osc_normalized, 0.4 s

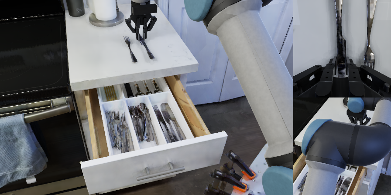R 761 -379 30, 0 0 -100, 69 72 0, 17. Camera 199 470 584, 40 -63 -66, -85 -53 0

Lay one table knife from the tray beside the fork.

[-0.003, 0.001, -0.020, 0.000, 0.000, 0.000, 0.99]
